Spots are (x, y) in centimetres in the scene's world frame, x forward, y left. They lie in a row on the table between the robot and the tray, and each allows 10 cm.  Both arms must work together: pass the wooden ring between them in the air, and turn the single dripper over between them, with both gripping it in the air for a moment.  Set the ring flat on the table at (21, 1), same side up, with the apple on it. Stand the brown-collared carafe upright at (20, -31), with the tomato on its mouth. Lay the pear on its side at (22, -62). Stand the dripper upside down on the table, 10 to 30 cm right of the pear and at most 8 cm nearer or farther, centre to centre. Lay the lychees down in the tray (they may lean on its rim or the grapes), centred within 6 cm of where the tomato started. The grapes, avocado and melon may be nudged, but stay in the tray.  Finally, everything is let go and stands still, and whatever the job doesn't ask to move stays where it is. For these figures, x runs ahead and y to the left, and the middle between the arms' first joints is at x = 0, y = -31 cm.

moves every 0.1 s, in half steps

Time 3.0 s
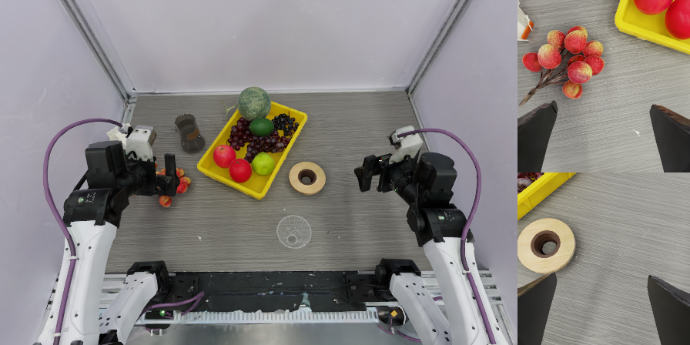C560 R572663345476541588596499527085 L433661337516565574599494484084

L509502497498504501460
L520504490496506501460
L562514471489520506466
L600524454483532513494
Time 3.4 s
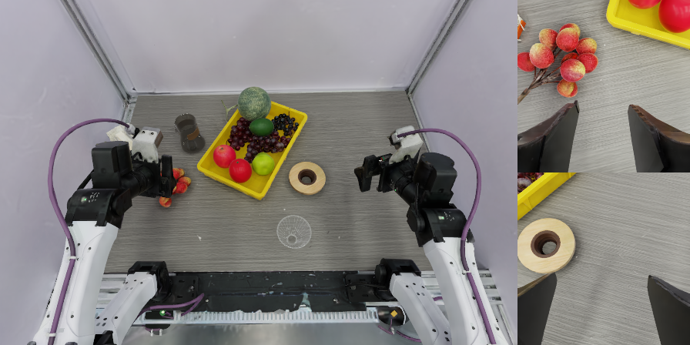C560 R572663345476541588596499527085 L438662335520568571597495477042

R491498499502498506495 L636534435479544518500
R485496499503496509495 L645540425477544525500
R450484497508484533500 L642540424480542531500
R413472496514472555500 L640538429483538536500
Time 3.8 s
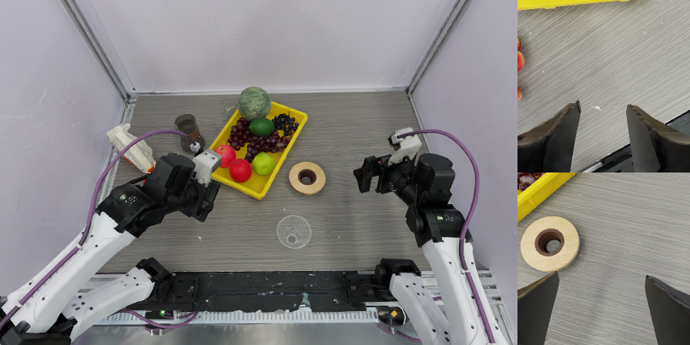C560 R569665344472541587596505528080 L464670321533579551583502444041

R375454495515454575500 L641528437494536536500
R349436494517442587500 L646516444502538533500
R335420493511430592500 L650514444509540531500
R331416488506424592500 L654510445515544529500
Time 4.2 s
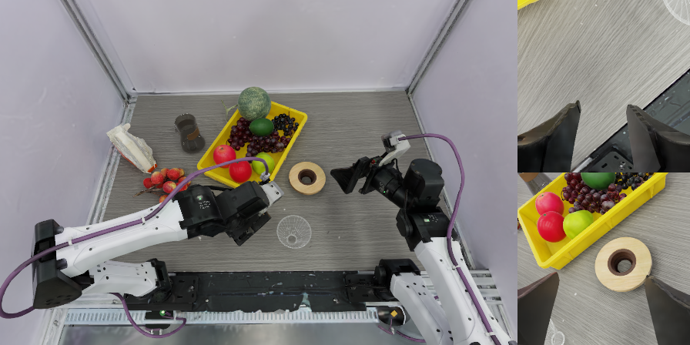C560 R550662344440523577578538549080 L488678309527589538561515422041

R332412484498418586500 L658512443519548527500
R336408478495414579500 L662516442521554528500
R339404474495414568500 L651514446524554525500
R342402471496418557500 L642510452528556524500
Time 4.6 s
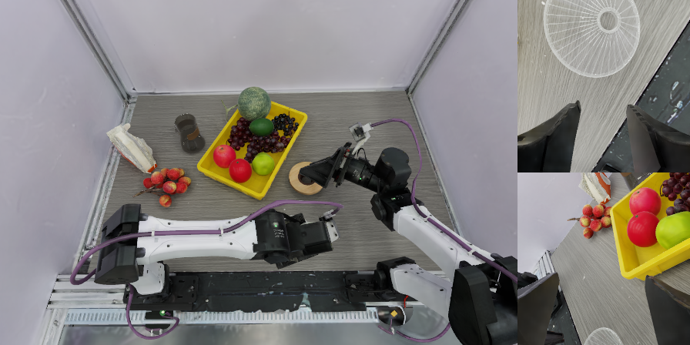C560 R528661344414507551542566562080 L511683299524590536537526411041

R375400474505438543500 L600500469525542516500
R409396478516456532500 L563490485521530511500
R456416484519478523500 L524482502515514507500
R482442492514488516500 L508478510512506504500
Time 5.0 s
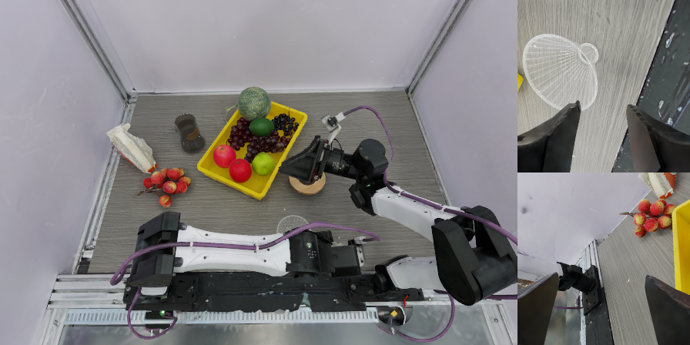C560 R510653340404494526513573567080 L524686293525589538517535408041

R495460498512494508500 L503480509509504501500
R495468498509496507500 L502484506507502502500
R496472500508496505500 L501486504507502502500
R496472501508498505500 L501486504507502502500
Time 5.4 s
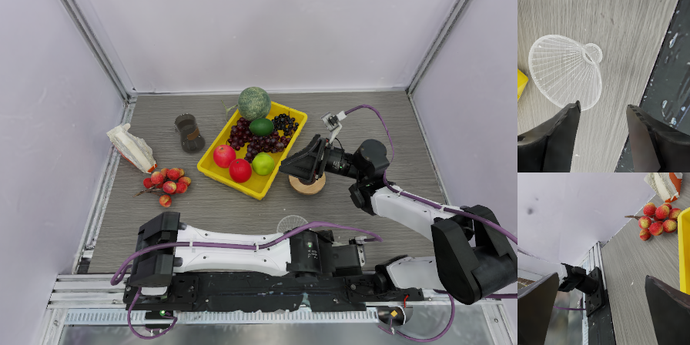C560 R510651340404491525510572568080 L524685294525588540516537408041

R496476501508498504500 L503488503
R496484501505498502500 L503492501
R497494499
hold
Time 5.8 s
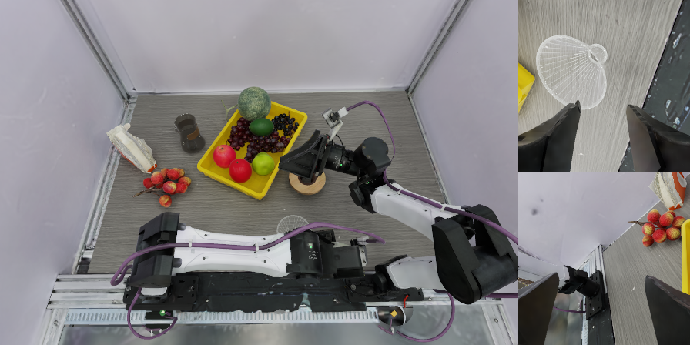C560 R510648340403488523509570571080 L525684294525587542515539409041

R499504498
R500504500
R500504500
R500504500
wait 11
L502514506
L502530510
L501552519
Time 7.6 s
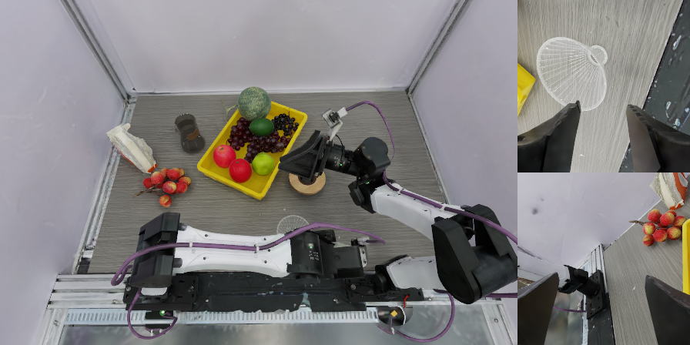C560 R510648340403488523508570571080 L525684295526587542515539409041

L495574527
L490586531
L494586536
L498566529
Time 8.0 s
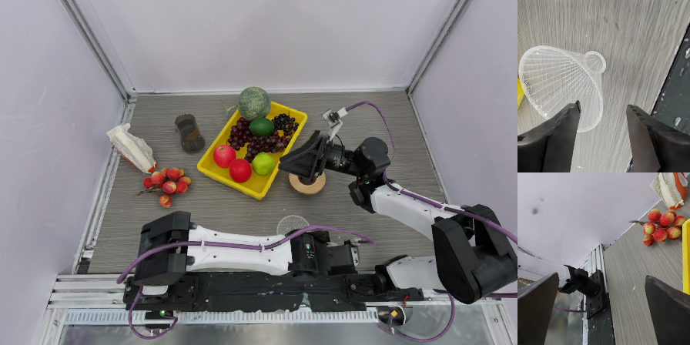C560 R510648340403488523508570571080 L524695298524587542514540409041

L503546520
L504528511496500495500
L501520508
L494520507
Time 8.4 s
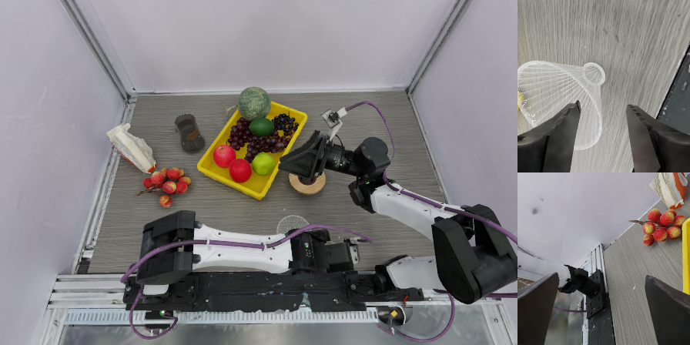C560 R510648340403488523508570571080 L525697299526587542515539409041

L489520506
L489518506
L488518507
L489514506497500503460
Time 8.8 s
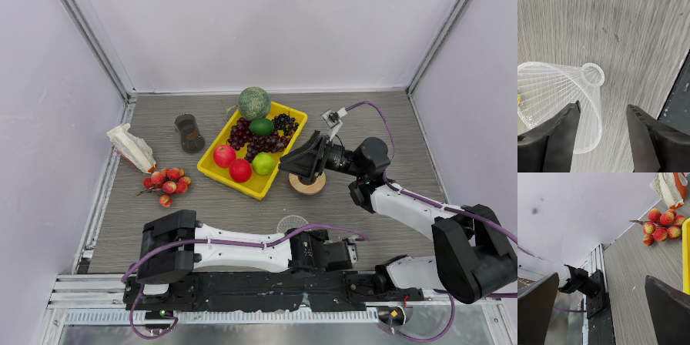C560 R510648340403488523508570571080 L524699300525587541515539409035

L492508503496500501460
L500502500498500501472
hold
L500502496
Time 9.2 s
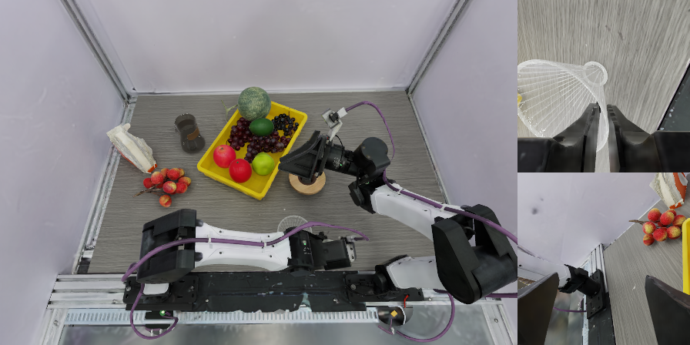C560 R510648340403489523508570570080 L524699301525587542515539409005

L500500496
L500500496
L500502496
L500500496
L500500496
R507492502499504498500 L500500496
R514484503499510496500 L500502496
R547460506496528484500 L500486496
R580436509497546475500 L500472496
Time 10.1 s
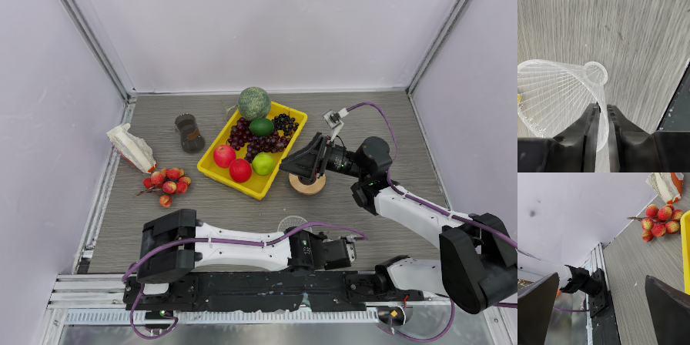C560 R512647339404493528514573567080 L524699300525588541515538409005

R614426515497562456500 L492428503490490491496
R633432525492572443500 L484388514485478482496
R643496528477572425500 L468366542471454462496
R653560527461572412500 L455350564459434441496
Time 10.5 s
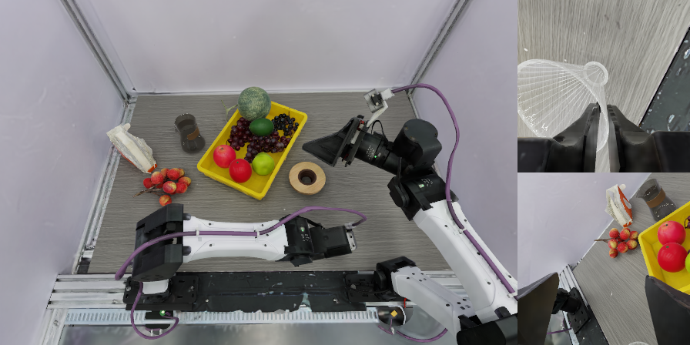C560 R528631342417507556546565560080 L522691301527591531529524407005

R665612518452566398500 L442358575449420427496
R675630506451558390500 L437378570445416420496
R673636495447542387500 L437406560441420422496
R670634488445528386500 L450418555442426417496
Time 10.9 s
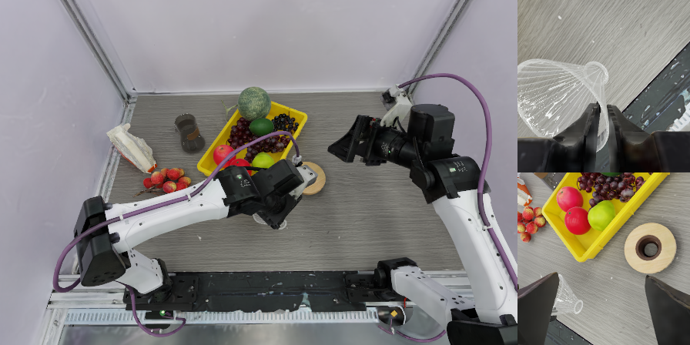C560 R550646346451554568586543528080 L509674314545586523569483430005

R660616483443514393500 L464410558446432411496
R651594482447504402500 L470398562453438407496
R619556481462498427500 L473388565458446405496
R587528483474494448500 L476382567465452404496
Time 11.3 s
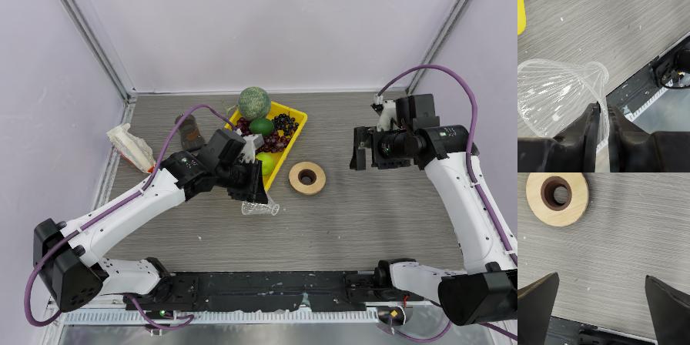C560 R569662344483585550598509517080 L499665325567571523574440470005

R553502487489494470500 L473382565470460407496
R532486494498494484500 L471382564475466409496
R520482501503498490500 L471382560483476415496
R514482503504498494500 L470382558490482422496
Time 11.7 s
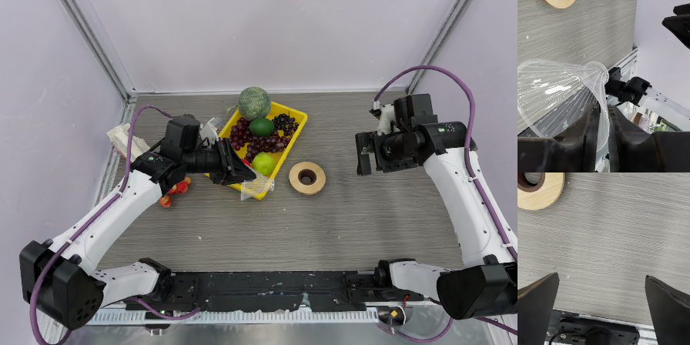C560 R573663342490589545598501519080 L493656335581551530553415500005

R511480507 L484398538501492440496
R509480507 L493416522507500457496
R507482508 L502438506513504472496
R506492504 L506456498515506484496
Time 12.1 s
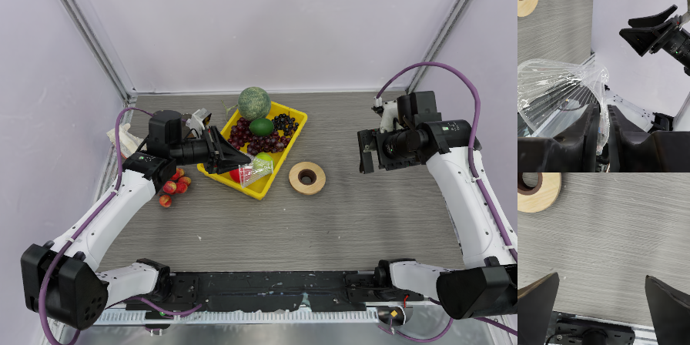C560 R574661343491588547598500519080 L490646341589533533532406509005

L504468499515504490496
L500476500517502494496
L499478503518500496496
L499478503518500496496
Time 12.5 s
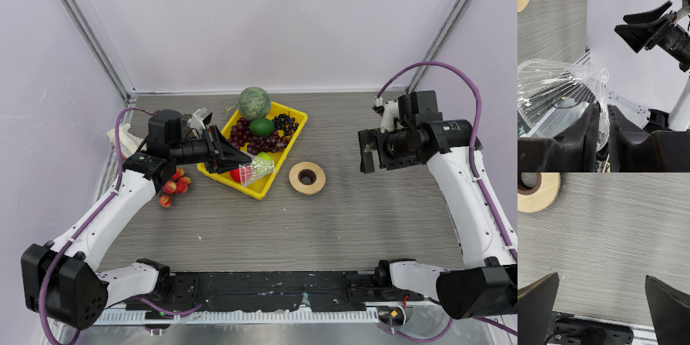C560 R574661343491588547598499520080 L490645340590530531529405509005

L499480503518500496496
L498482501514500497496
L498486501510500498496
L498494501
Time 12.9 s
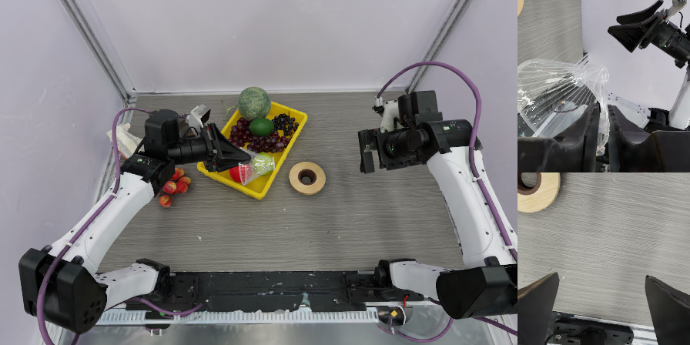C560 R574661343491588547598499520080 L490642341591527533527404503005

hold
hold
hold
hold
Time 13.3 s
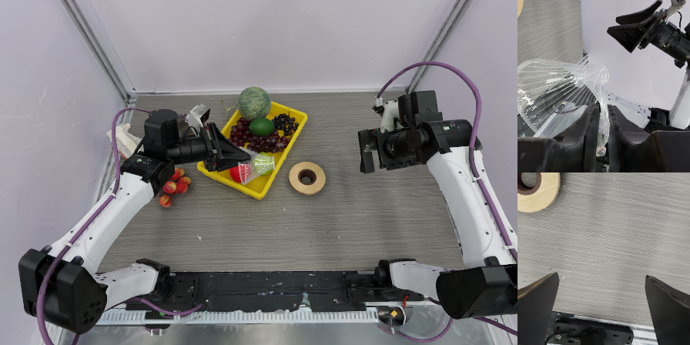C560 R574661343491588547598499520080 L490642341591526533527404502005

R491500505502502506500
R485498512506502511500
R458492535519502529500
R432486557533504548500
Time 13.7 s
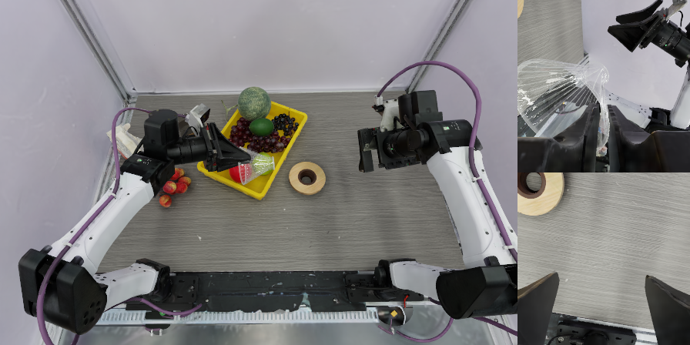C560 R572661345488586549598503519080 L490642341591526533527404502005

R401480573543500569500
R382468578550498584500
R371454571553490591500
R365442563554482595500
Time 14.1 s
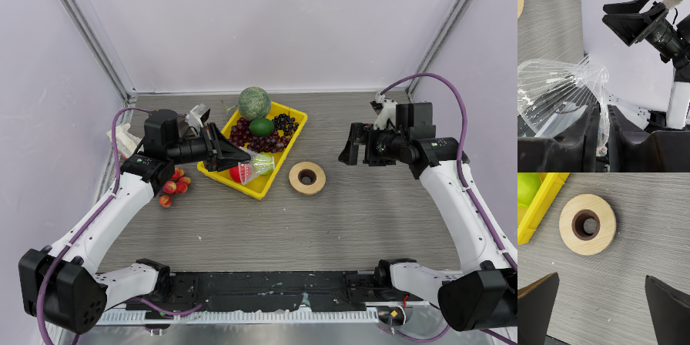C560 R559663353462569562592532521080 L490642341591526533527404502005

R363432544551472596500
R359424529548462595500
R360418503544452590500
R361412481543444587500
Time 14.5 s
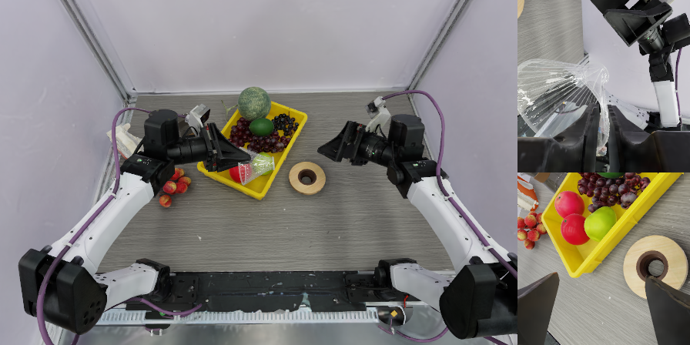C560 R544662357437541566573559533080 L490642341591527533528404502005

R361412453539434577500
R366418432535430572500
R365424413533428560500
R367428400530430551500
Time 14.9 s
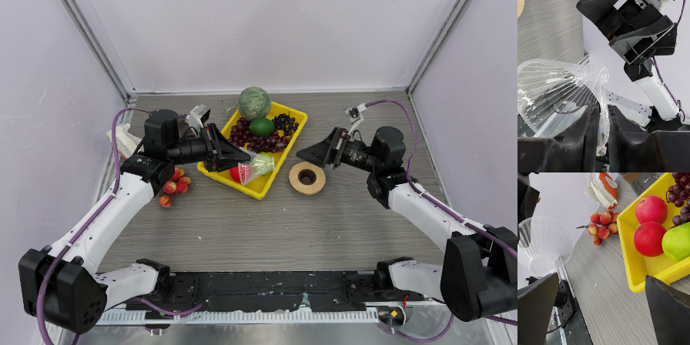C560 R525656352412509548538574556080 L490642340590527533528404502005

R393438414527446537500
R423448430523462528500
R462464456517480517500
R481478473510490511500
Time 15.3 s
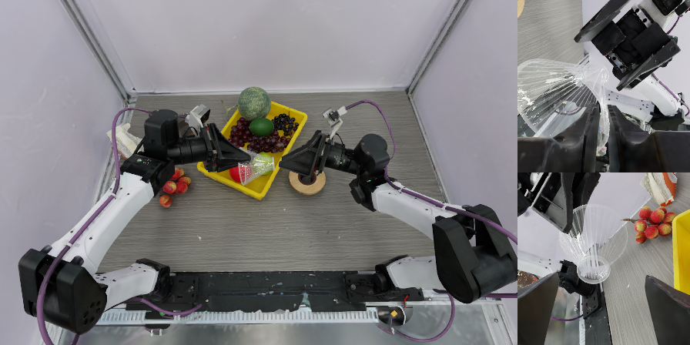C560 R511650342404492526513572569080 L490642340590527533528404502005

R493488481507494506500
R493496481504494505500
R492498484501494504500
R492500484
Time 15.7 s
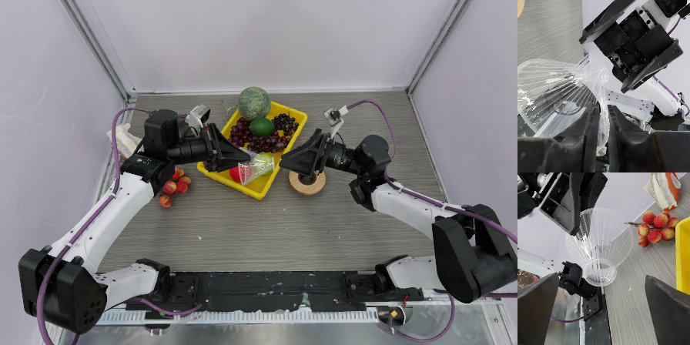C560 R510648342404489525510570571080 L490642340590527533528404502005

R493502486
R497502491
R499502496
hold
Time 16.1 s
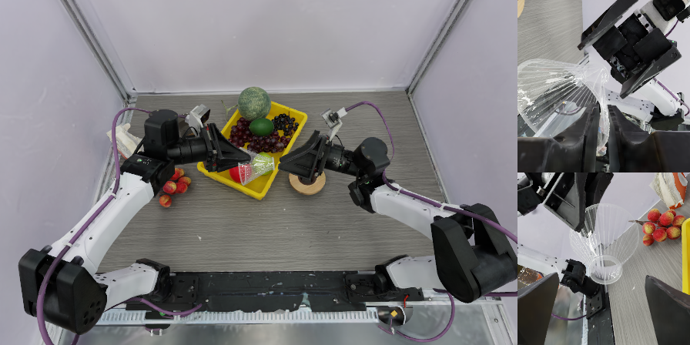C560 R510648340403488523508570571080 L490642340590527533528404502005

hold
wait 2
R490504502
R477508502
R463510503
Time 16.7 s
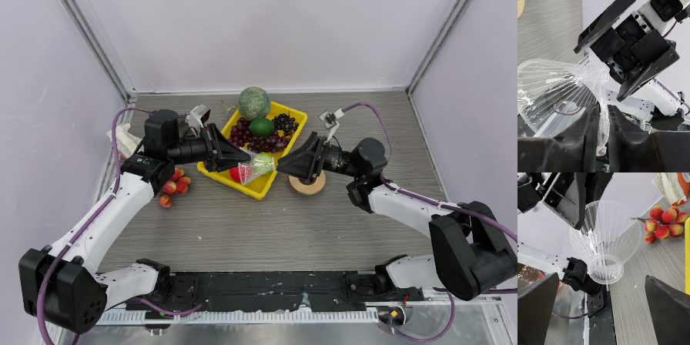C560 R508650339403489521507571570080 L490642341590527533528404503005

R454506509
R452498514504508500500
R452488520509510501500
R464478524511510502500
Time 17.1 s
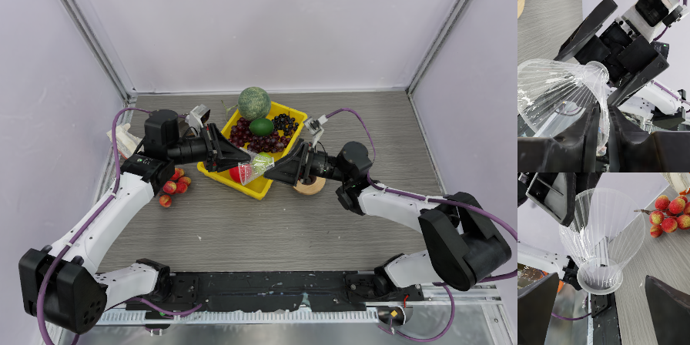C560 R501653337402491519507574567080 L490642341590527533528404503005

R476476526511510502500
R490480525510510503500
R495482521510510503500
R496480518510508503500
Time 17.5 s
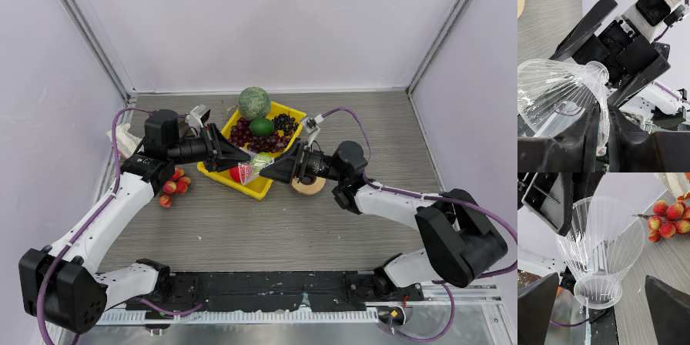C560 R498653338403491521508573568080 L490642341590527533528404503005

R496480518510506503500
R497480516510506503460
R497478516510506503460
R499478513510504503460
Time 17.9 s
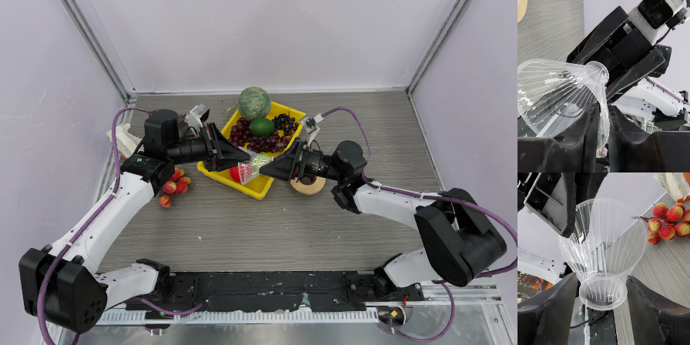C560 R498653339403490522508573568046 L490643341590527534528404502005

R500482513507506502460 L503496497
R500484513507504502460 L503496497
R500486511507504502460 L503498497
R501488508505504502490 L503502497
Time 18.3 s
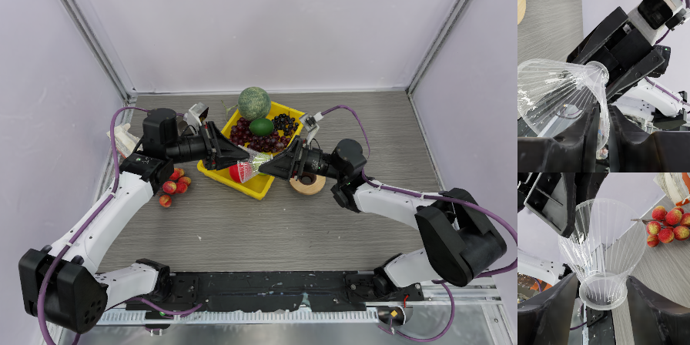C560 R498652339403490522508572569046 L489642342590526535528404501005

R500492504 L502504495
R500492504 L504504494
R501492504 L504504494
R502492506 L502504495
R501492504 L502504495
R501492504 L502504495
R499492503 L502504495
R501492504 L502504495497502499527
R501492504 L502506495497502499527
R501494504 L502504495497502499523
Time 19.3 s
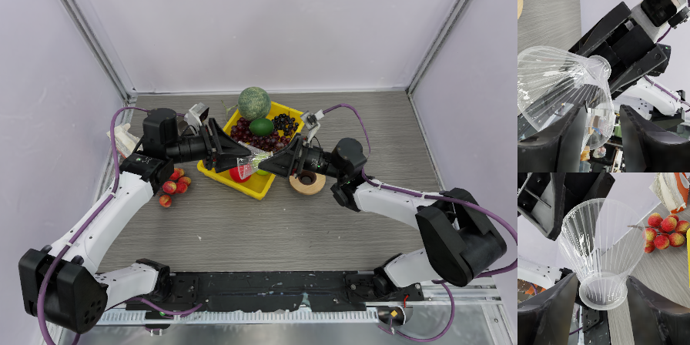C560 R498650341404489525510570571046 L490641341591526534527404502029

R499502492 L501506497
R500506487497494499490 L500508500
R500506487497494499490 L498508501
R502506489497494499490 L498508501
R500506487497494499490 L499508503
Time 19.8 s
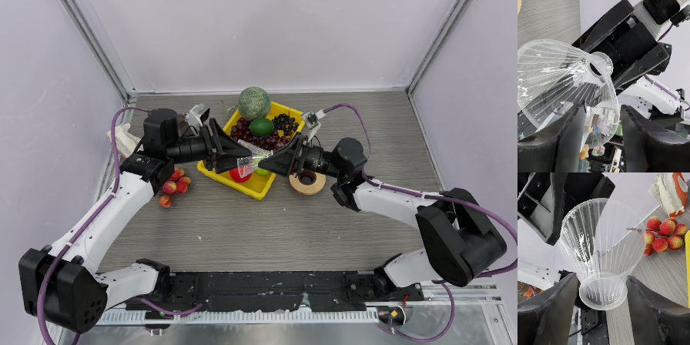C560 R498650342404488525510569571046 L490642341591526533527404503030

R500506489497494499490 L499506503
R500506489 L491500503
R502506493 L482496503
R500506496 L456488503
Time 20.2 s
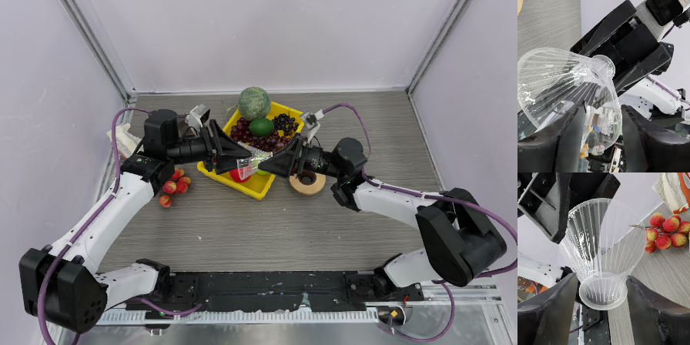C560 R497650340403488523508569572046 L489642341591526533527404503030

R501506497 L434480501
R521508499495506498490 L423486511505496509500
R540508500494510496490 L427488516512494515500
R597518498490532489490 L424508549523488534540
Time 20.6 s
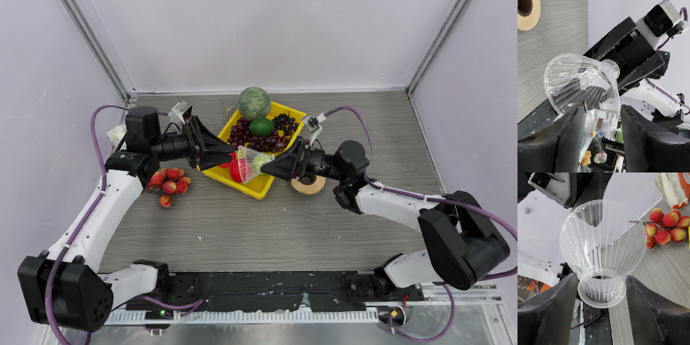C560 R500651339404490524510570570045 L479642344588529538530405502035

R649526504485550482490 L415534581530482551540
R674548504477570472490 L399562614531480572540
R674566510472578464490 L385582632531476589516
R666594511460582455490 L376588638529482600512
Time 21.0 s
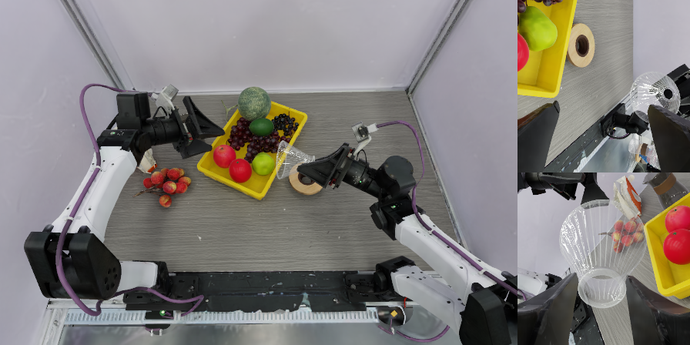C560 R525649338415495553535569563045 L467649361573546550556418493081

R667620513448584451490 L370588638525486608500
R672640511436582447490 L363586636519494615500
R675644501431580447490 L357586636512498619500
R678630491429574445490 L360580622503504616500
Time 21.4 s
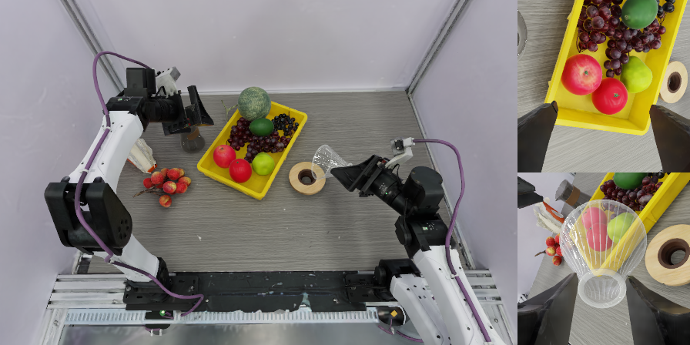C560 R547659340441518579565569532045 L453660381548566558585449488083

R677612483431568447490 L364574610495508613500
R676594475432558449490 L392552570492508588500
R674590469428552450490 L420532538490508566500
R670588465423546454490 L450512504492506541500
